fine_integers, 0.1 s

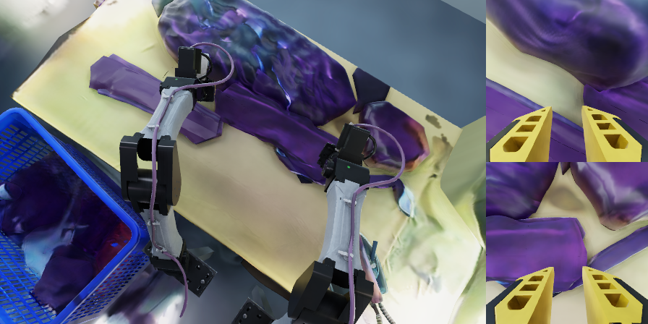R 489 -32 96, 47 4 -88, 8 -100 0, 30. L 446 419 72, 45 24 -86, 51 -86 2, 32. Camera 150 46 888, 21 15 -96, 59 -81 0
48918,-3218,9649,-30255,-1185,-7624,3022,44608,41880,7219,-28132,-7753,-7896,3163

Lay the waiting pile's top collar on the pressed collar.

48925,-4343,8205,-30330,-1817,-7195,3058,44497,40373,7503,-27669,-8220,-7926,3218
